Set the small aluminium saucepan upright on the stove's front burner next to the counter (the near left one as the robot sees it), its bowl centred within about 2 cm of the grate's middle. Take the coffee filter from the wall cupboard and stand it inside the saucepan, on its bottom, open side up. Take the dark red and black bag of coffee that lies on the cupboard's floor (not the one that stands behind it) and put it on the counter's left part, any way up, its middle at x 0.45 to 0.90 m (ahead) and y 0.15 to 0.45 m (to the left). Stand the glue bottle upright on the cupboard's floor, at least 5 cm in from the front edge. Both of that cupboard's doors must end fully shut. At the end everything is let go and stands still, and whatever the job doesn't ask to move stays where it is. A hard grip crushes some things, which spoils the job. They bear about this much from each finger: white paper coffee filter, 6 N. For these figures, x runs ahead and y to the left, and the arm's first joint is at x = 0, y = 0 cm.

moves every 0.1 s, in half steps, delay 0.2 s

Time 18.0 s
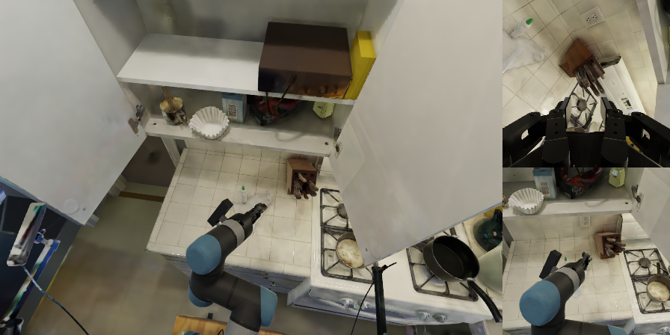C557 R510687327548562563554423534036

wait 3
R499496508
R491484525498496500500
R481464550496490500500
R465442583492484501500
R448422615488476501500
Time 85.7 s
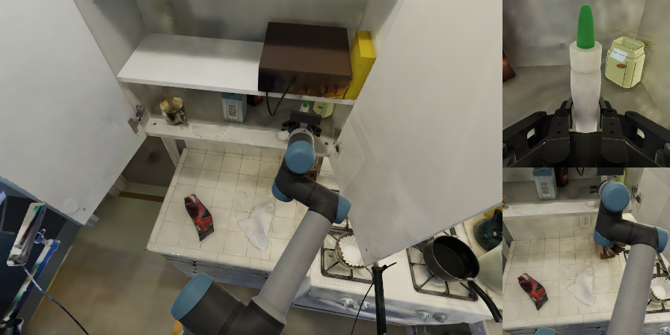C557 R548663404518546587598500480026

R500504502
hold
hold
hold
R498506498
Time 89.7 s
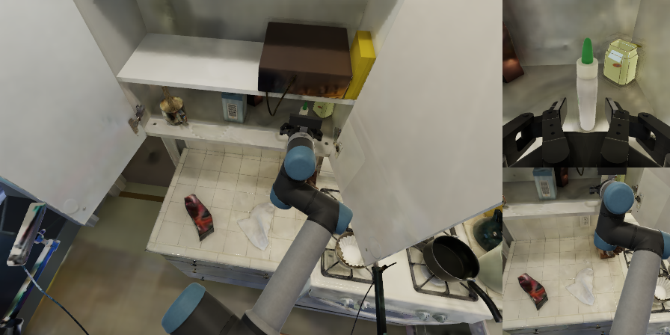C557 R546658396518546587598500480046

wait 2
R499508492498502504500
R489528467495508512500
R477560431489518525500
R463594392482530536500
R449628354477540546500
R439654329474548552500
R434664320474550552500
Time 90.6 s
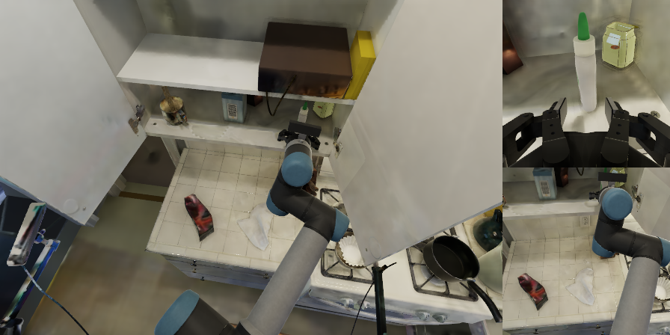C557 R544664389519551584596507474046

R435658330477546546500
R448628364482538534500
R464588406488526523500
R480552444493516513500
R489528471495508508500
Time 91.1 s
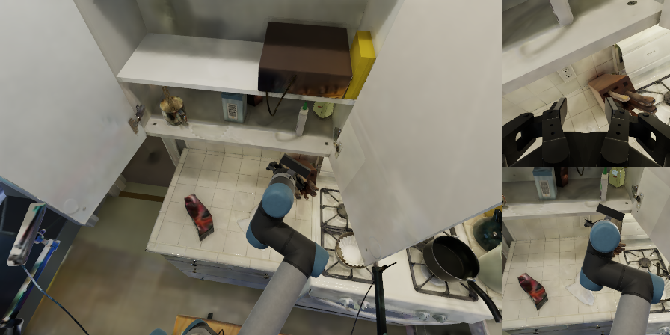C557 R535687365523566572583525451046

R495514485
R497506494
hold
hold
hold
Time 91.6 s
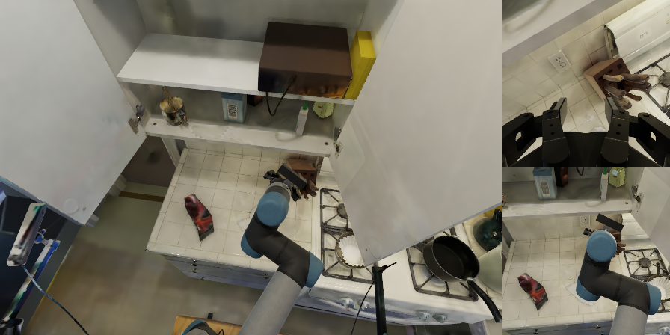C557 R533692360523568569580527446046

R504544502493504507500
R504658498477518530500
R496810479452536555500
R496790479454534552500
R494732481464526540500
R472802445448538551500
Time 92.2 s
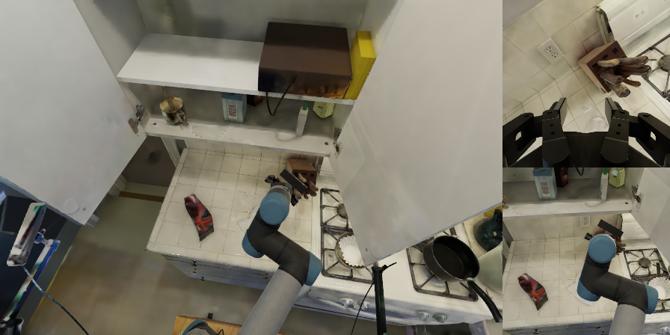C557 R533707359520576562573530439046

R475734453460530540500
R447820408440544552500
R454752421451536541500
R435778391441542544500
R449704412456532532500
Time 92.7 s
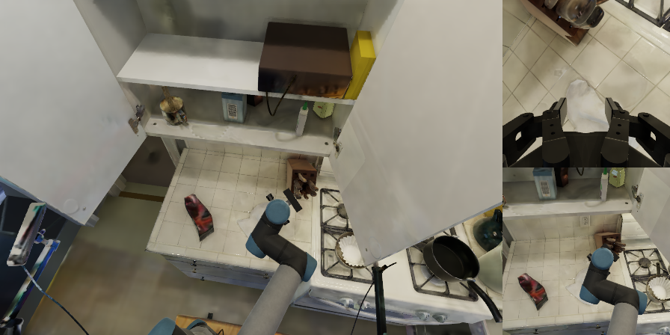C557 R530749352508592538552529420046

R449678414459528526500
R464618440472518517500
R476576461481510510500
R486544478489506507500
R493524491496502504500
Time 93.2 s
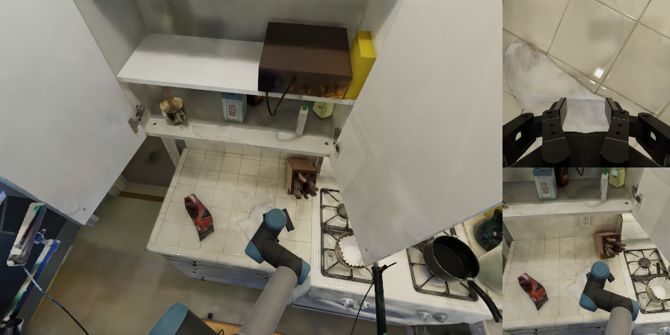C557 R523779339497599516534516407046

R496514496
R498510500
R498506502
hold
hold
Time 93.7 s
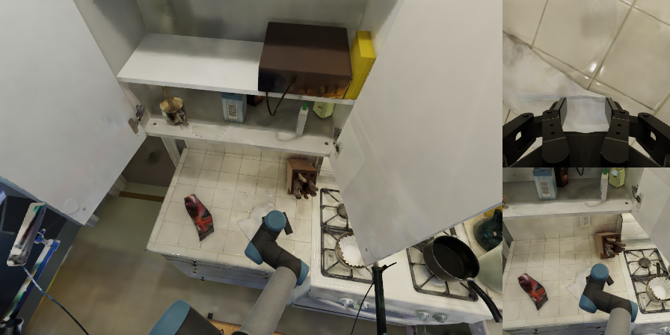C557 R522783337496599513532514406046

hold
hold
hold
R500510500500500500539
R500522500500500500539
R500534500500500500539
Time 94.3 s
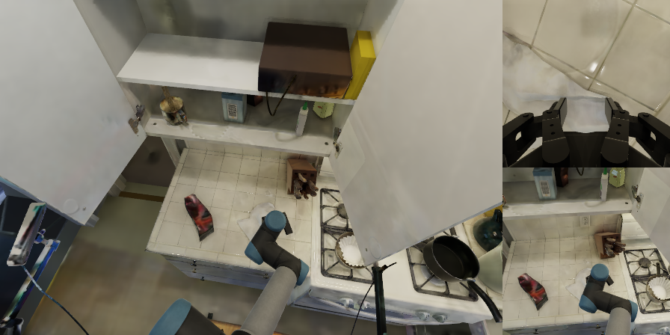C557 R522783337495599513532514406046

R500532500500500500539
R500536498500500500525
R500540498498500500510
R500544498
R500548498
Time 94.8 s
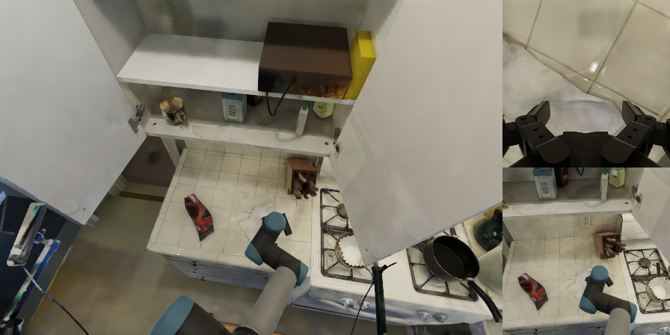C557 R522787337495599513532514406085

R500538498
R500530498
R500522498
R489514505500506500500
R480508514500510500500
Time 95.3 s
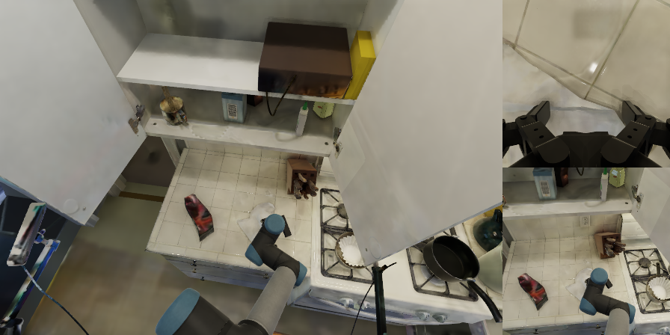C557 R522793337495599513532514406085

R472504521500516500500
R467502525500518500500
R469502527500518500500
R469500529500518500500
R469500531500520498500
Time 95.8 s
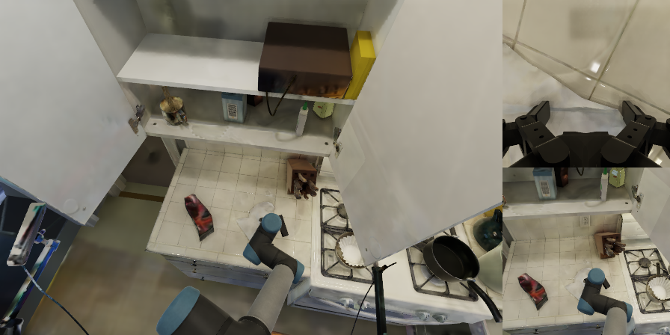C557 R519795339496599513527514405085

R468498533500520498500
R466498535500520498500
R468498533500520500500
R470500533500520500500
R470500535500520500500
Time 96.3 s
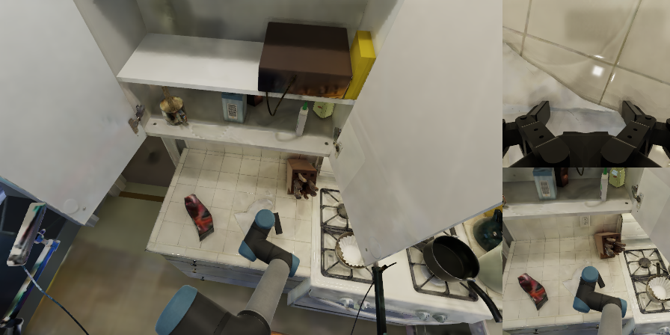C557 R514795344497599513517514402085

R472500537500520500500
R472498537500520500500
R474498536500518500500
R479498528500514500500
R484500522500512498500
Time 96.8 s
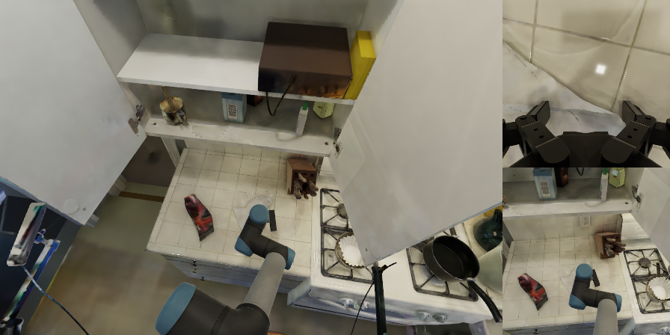C557 R509795349498599514507514401085

R490488515498508498500
R495476510
R497464506
R500456502
R502448500
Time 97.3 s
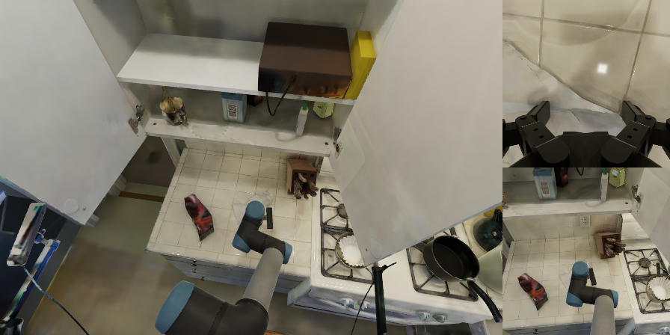C557 R506794352499599513501513401085

R502444500
R502444500
R502446500
R502458500
R502470500
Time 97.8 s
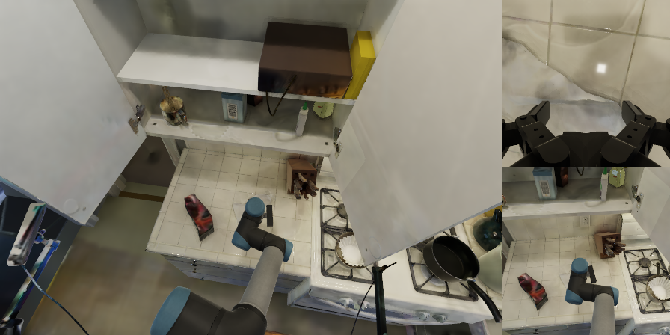C557 R506788352500599513501513401085

R502480500
R502486500
R502490500
R502494500
hold
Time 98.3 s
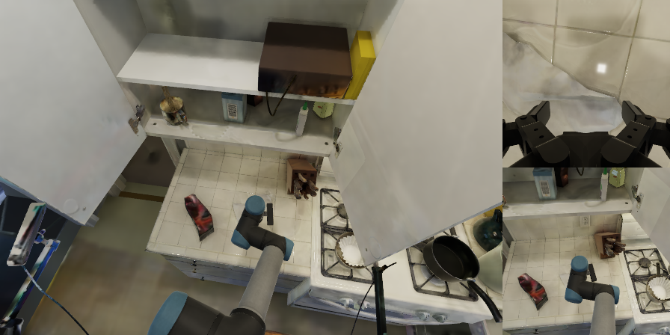C557 R506784352500599513501513401085

hold
hold
hold
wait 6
R500492498500500502460
R502480496500500502460
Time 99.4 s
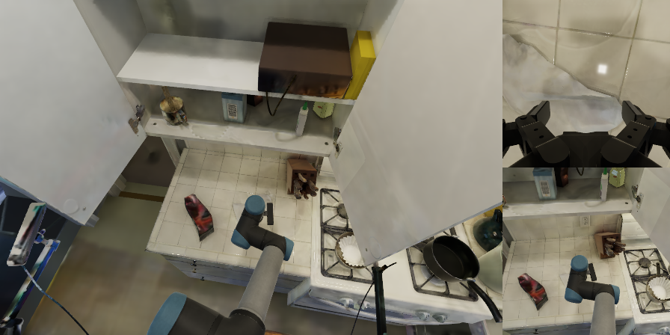C557 R507783352500599513501513401085

R505468494500500502460
R507456495
R507450495502500500460
R506446497502500500460
R506444497502500500460
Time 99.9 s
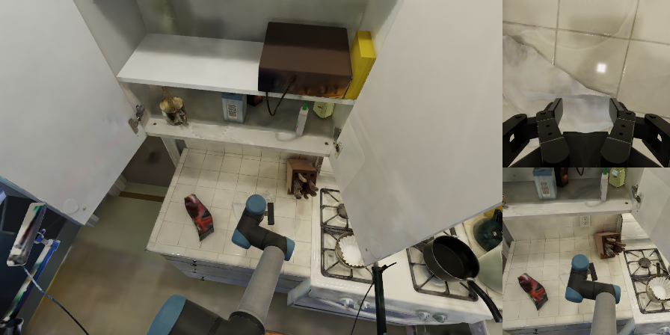C557 R507780351499599513501513401050

R508444497502500500460
R506452497500500498467
R504464498500500498482
R502476498500500498494
R502484500502500500495
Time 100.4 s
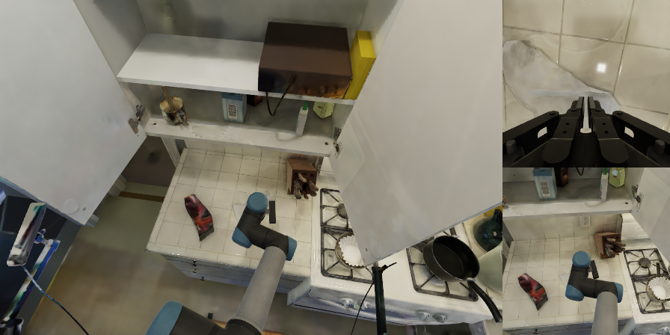C557 R508774351499599513501513401005

R502488500
R500490500
R500494500
hold
hold
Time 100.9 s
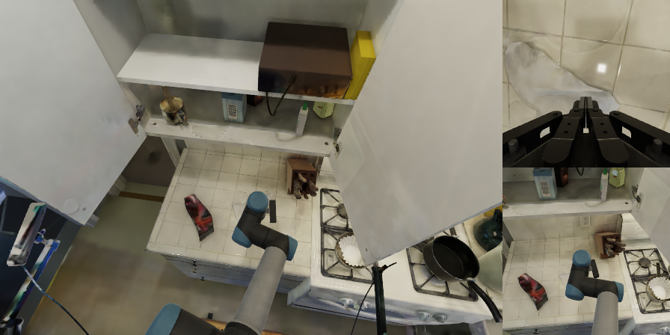C557 R508771351499599514501514401001

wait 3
R504502502500498498499
R510504505502498496499
R521504510509496493499
R535504516513492487499
R550504521520490482499
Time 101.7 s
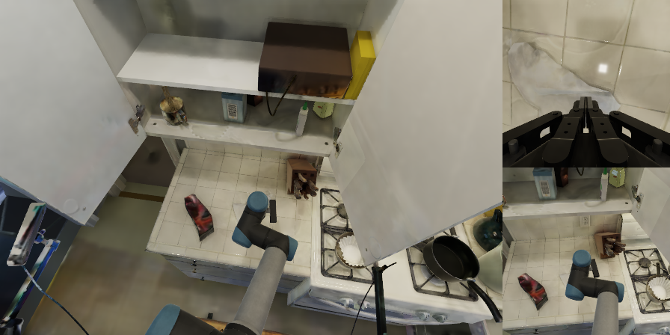C557 R509771351500599515501515401001

R564502525527488477499
R576498526531486471499
R586492525536484466499
R594484522538484460499
R599474516541482454499
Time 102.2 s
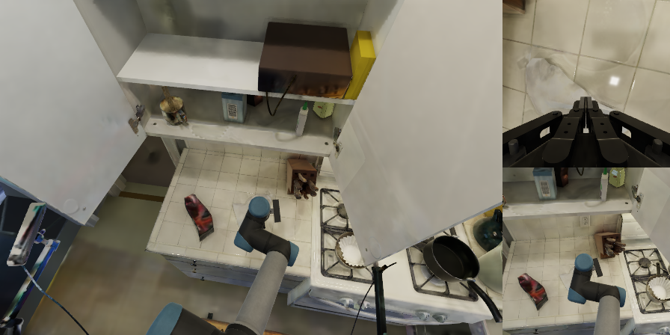C557 R516771354508596526508526404001

R602464507541484450499
R603454497540484446499
R600446486540486442499
R595438474538488440499
R588430463537490437499
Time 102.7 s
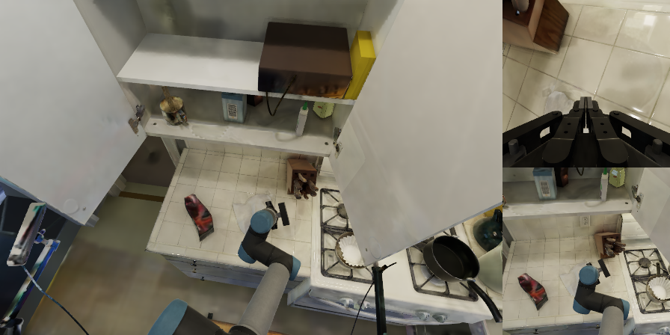C557 R531767357526584547525541412001

R581426452533492437499
R570422443531494437499
R561422438527498438499
R549424433524500442499
R539428432522502446499
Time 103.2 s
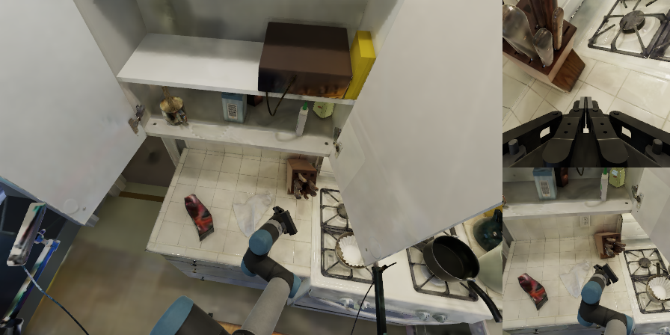C557 R544756352547562563544546423001

R531434435517502452499
R522442440514502459499
R517454450511502467499
R510466463508502477499
R507478475506502485499
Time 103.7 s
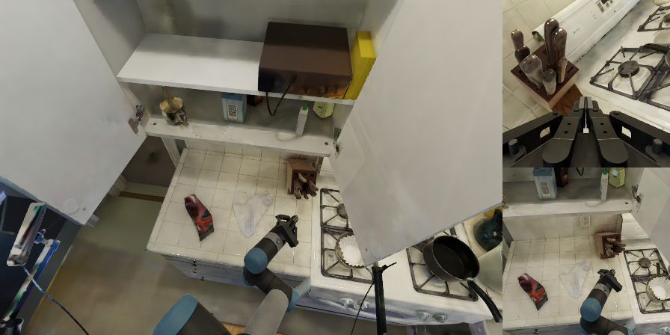C557 R550746343561540569556541428001

R503488486503502490499
R501494492
R500498496
hold
hold
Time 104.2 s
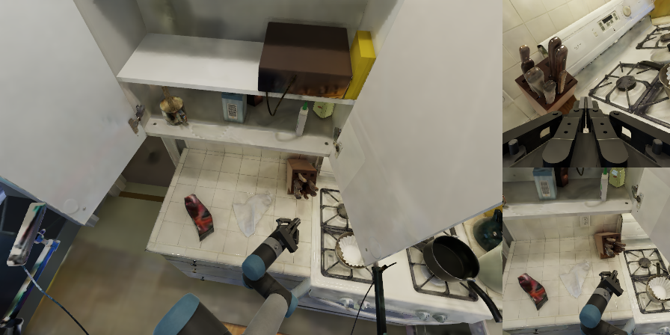C557 R551742339564532570558538428001

R500504500
R500504500
R500504500
hold
R506494505500500498499
R525472515505500490499
R551438529510502477499
R582398543520504460499
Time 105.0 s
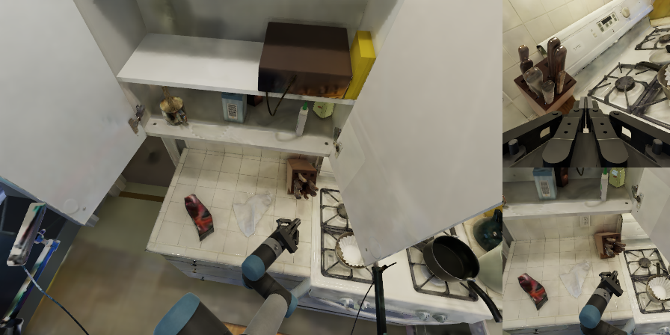C557 R551742339565532569558538428001

R611360552526506444499
R633330552532510429499
R644312543537514415499
R648308528538520405499
R642314507541526400499
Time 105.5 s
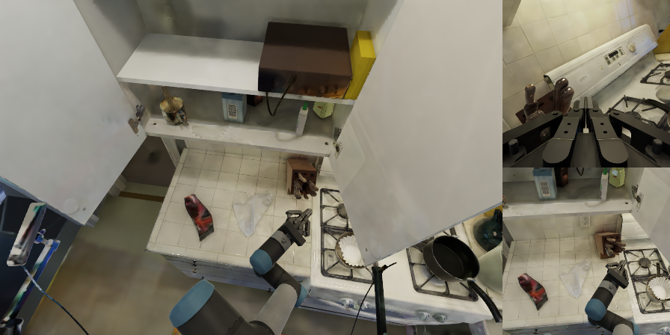C557 R564727345571510570565531430001

R628332485541532398499
R612356467539536399499
R592384451538538403499
R572414443535540413499
R555442439532538423499
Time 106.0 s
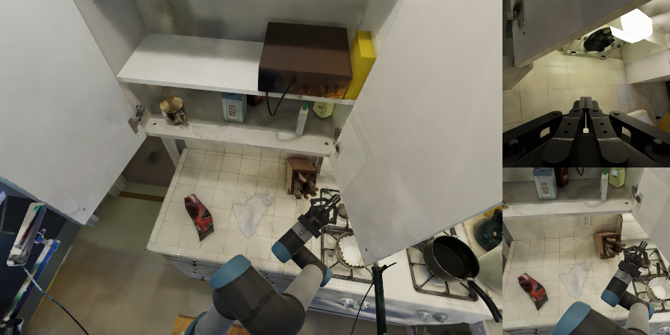C557 R584700347571460558566512426001

R538464444527532438499
R525480454521524454499
R515490467513516471499
R510494481508510483499
R505496488503506490499
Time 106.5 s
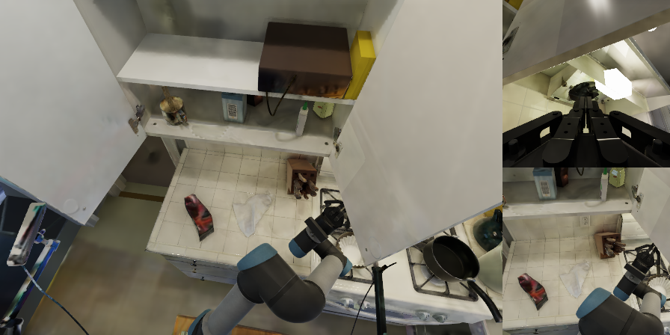C557 R592691339558428537555501416001

R505498494502504496499
R502498496
R502498496
hold
hold
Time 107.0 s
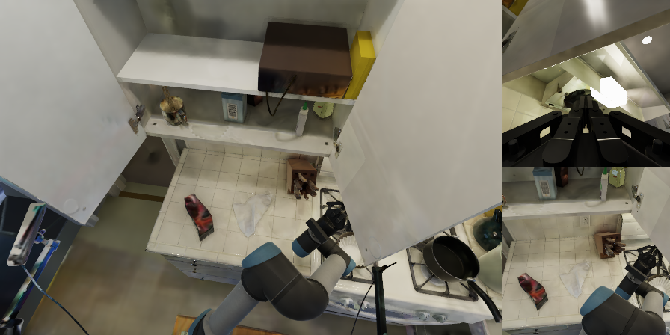C557 R593691337555424534552500415001

R500486500
R500476500
R498464500
R496454500
R496448500
R494444499
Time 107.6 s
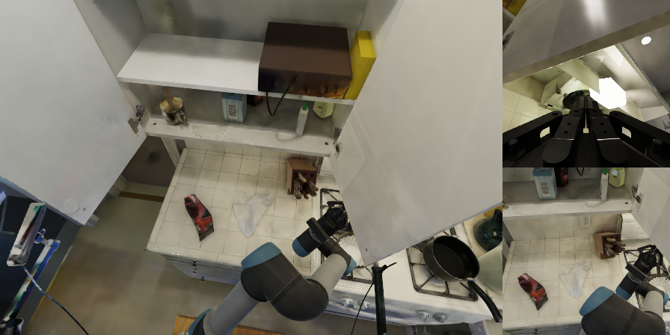C557 R593689337556424533552500414001

R494442499
R494448499
R482460498500496498499
R470472497
R458480496500494500499
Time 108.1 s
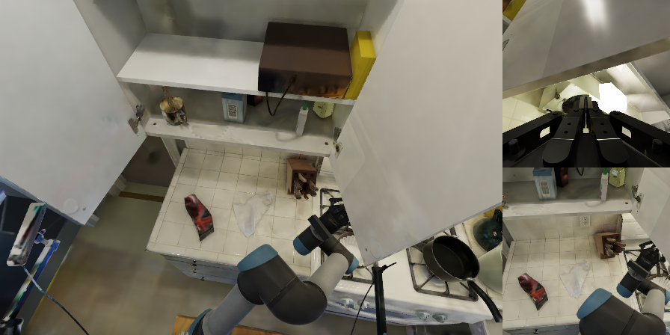C557 R593682337556424533552500414001

R450488495500492500499
R452490495500492500499
R450492493500492500499
R450492493498492500499
R447492492498492502499
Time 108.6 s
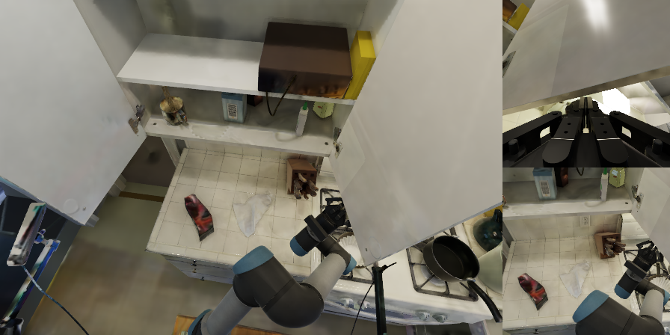C557 R589680337555424535554500416001

R445492492498490500499
R448492493500492500499
R448492497500490500499
R448492501500490500499
R445492502500488500499
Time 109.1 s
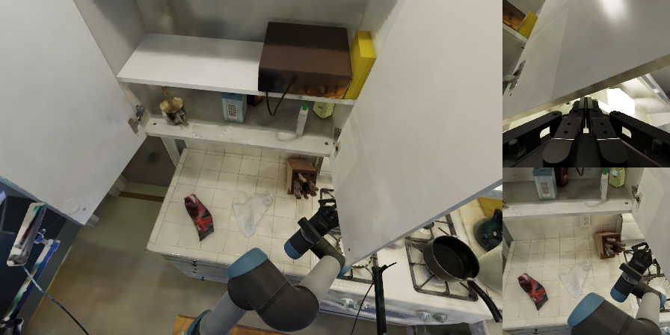C557 R582680336554425538557500418001

R443492504500488502499
R441492506500488502499
R441492506500488502499
R441492506500488500499
R445492506500488500499
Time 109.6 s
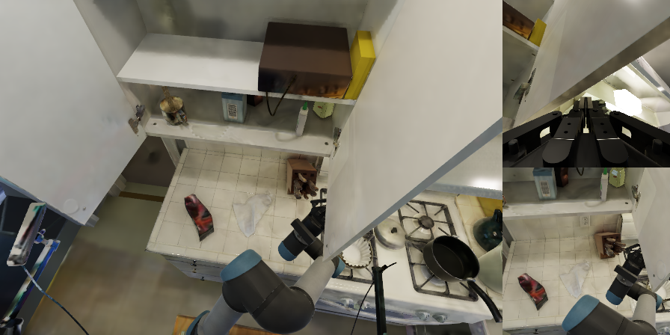C557 R575680336553426541561500421001

R445492508500488500499
R446492512500488500499
R446492516498488500499
R446492518498488500499
R446492518498488500499
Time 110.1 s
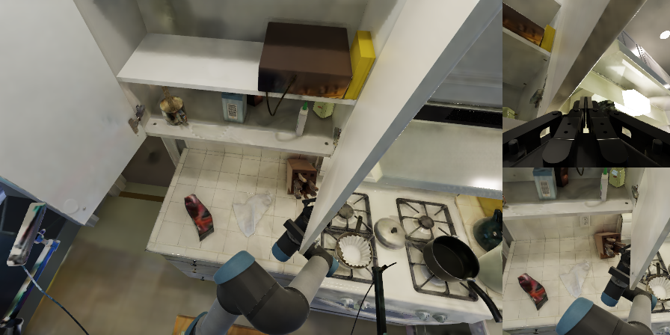C557 R568680338552426544565500424001

R446492520500488502499
R446492520500488502499
R450492519500488502499
R452492521498488502499
R455492523498488502499
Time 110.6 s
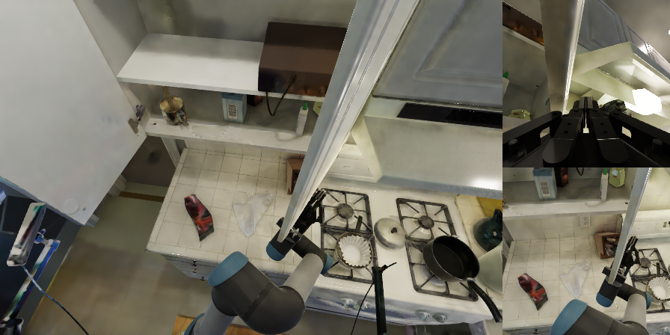C557 R562680341550427547569500428001

R455492527498488502499
R455492529498488502499
R454492531498488502499
R454492531498486502499
R454490531498486502499
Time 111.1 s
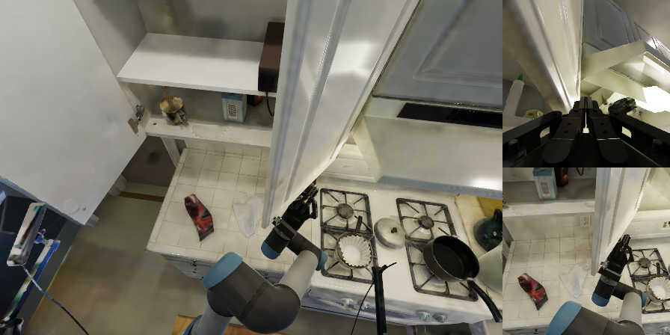C557 R556680345548428551573500431001

R461490528498488502499
R463488530498488502499
R464488532496488504499
R466486537494488503499
R466486539494488503499
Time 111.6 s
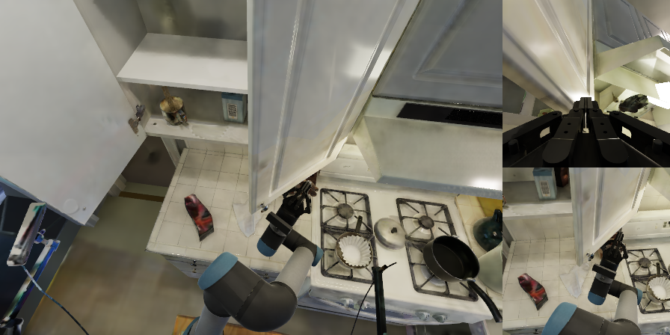C557 R551680350546430555576500436001

R466484541493488505499
R466484541493488505499
R465484543493488505499
R468484537494488503499
R472486539494488503499
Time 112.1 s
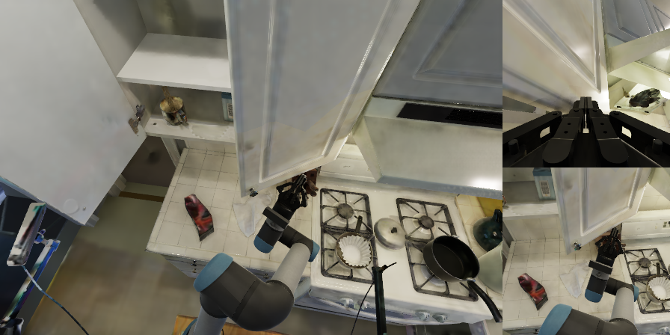C557 R547679356545433559580500440001

R476486538494488503499
R478486538494490503499
R480488536494490503499
R482488534496490504499
R483490532496490504499
